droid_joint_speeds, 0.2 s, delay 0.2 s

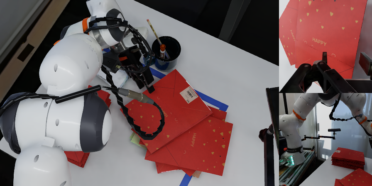R joints 5 44 -8 -87 -26 100 49, 575 -141 104, -46 -48 -74, 47 57 -67, 60. Camera 50 -183 1251, 40 5 -91, 12 -99 0

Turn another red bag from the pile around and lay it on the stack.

[0.03, 0.06, 0.00, 0.09, -0.02, -0.05, 0.00, 0.32]
